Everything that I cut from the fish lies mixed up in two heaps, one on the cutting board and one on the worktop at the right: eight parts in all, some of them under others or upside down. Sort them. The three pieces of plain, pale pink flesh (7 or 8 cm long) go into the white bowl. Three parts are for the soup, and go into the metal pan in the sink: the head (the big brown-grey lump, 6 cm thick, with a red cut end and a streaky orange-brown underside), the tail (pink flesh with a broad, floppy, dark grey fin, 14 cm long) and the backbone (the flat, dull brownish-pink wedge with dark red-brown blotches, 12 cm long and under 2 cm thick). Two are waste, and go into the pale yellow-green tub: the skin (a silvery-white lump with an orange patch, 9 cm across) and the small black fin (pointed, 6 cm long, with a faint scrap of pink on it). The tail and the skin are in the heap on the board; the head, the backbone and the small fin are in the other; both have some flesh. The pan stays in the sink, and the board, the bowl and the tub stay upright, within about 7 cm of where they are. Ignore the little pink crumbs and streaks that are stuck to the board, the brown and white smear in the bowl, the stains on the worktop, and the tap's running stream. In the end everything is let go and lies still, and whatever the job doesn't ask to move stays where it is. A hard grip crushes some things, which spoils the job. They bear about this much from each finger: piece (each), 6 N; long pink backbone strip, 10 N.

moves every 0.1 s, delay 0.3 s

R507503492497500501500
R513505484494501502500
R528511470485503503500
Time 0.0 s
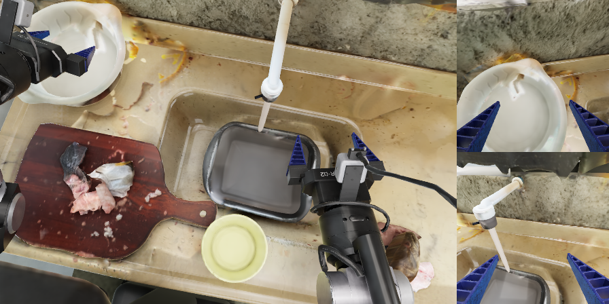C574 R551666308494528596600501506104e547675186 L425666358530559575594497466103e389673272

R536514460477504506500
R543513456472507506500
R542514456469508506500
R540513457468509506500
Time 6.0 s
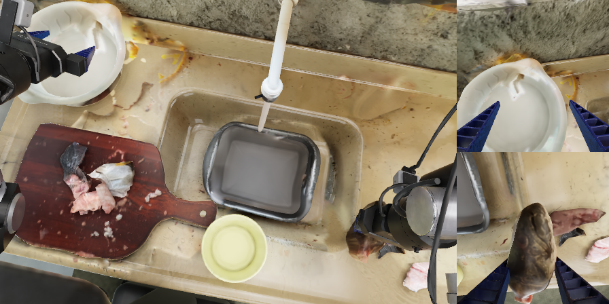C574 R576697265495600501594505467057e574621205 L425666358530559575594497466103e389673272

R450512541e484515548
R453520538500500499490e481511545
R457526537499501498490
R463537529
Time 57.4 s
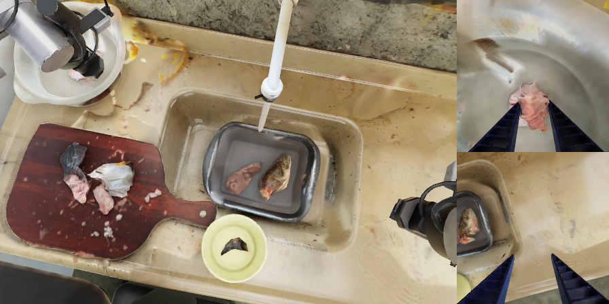C574 R590674268511597523590499457057e568593194 L422706366503594534577520439045e383628292

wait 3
L500491497
L500482494
L500465486499499499500
L501454479499498499500
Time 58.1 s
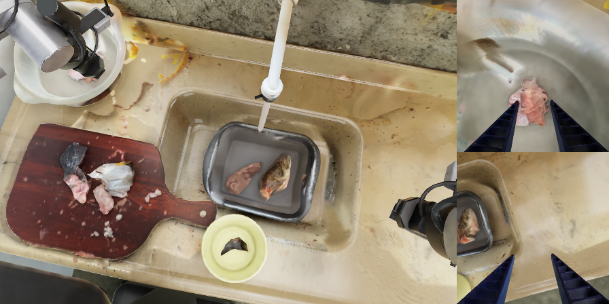C574 R590674268511597523590499457057e568593194 L422706366503594534577520439048e382627292

L504452468498492497500
L507456457495486495500
L509466449494483495500
L511474445493481495500e487492494
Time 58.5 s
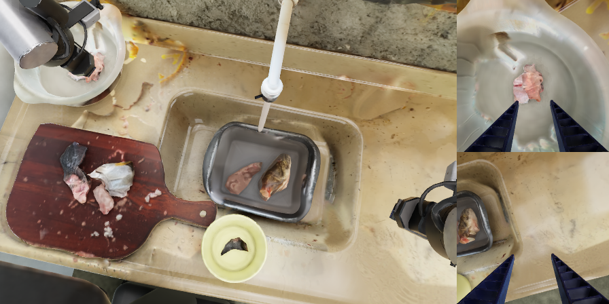C574 R590674268511597523590499457057e568593194 L421692358502595532580517443048e377621291

L512484441492479495500e491496496
L513489440492477495500
L512495439492477497500
L513498439492476497500
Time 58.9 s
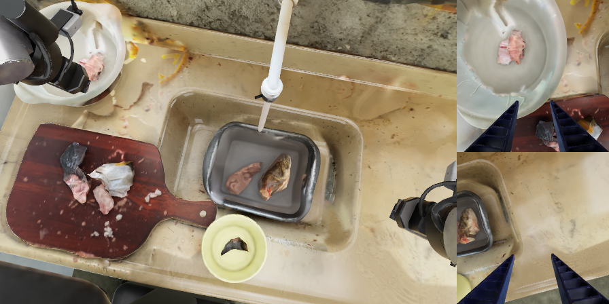C574 R590674268511597523590499457057e568593194 L425679336502597523595506468048e371614288

L512503439492477498500
L511506441492479499500
L510510446494483499500
L510512451495486499500e503497501
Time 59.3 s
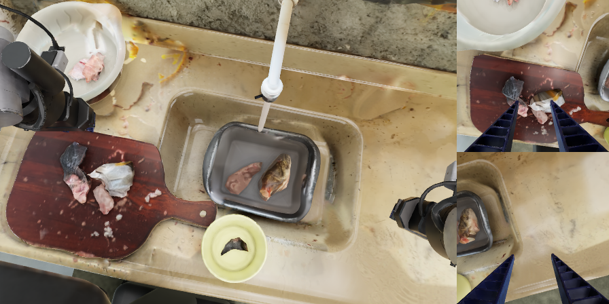C574 R590674268511597523590499457057e568593194 L431678310501599511600498506048e369613287

L508513458496490500500e504497501
L506511467497493501500
L505509476498496500500
L503506483499497500500
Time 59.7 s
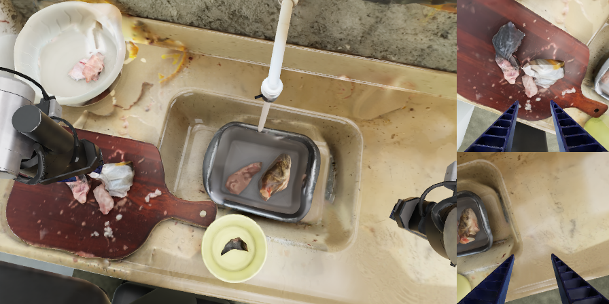C574 R590674268511597523590499457057e568593194 L435682291501600503595498531048e369613287

L501504491
L500501497
hold
hold
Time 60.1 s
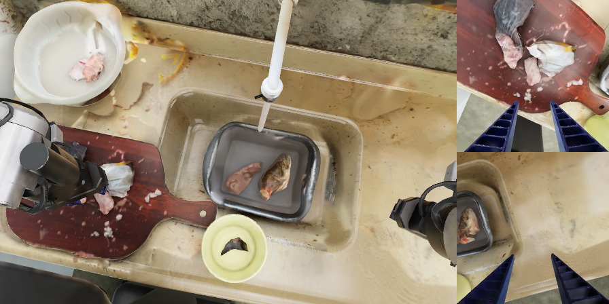C574 R590674268511597523590499457057e568593194 L436685280500600500592500539048e371613288

L500511499500502500500
L501523498500504500500
L500536496499506501500
L500544496499508500500
L498540496499505500500
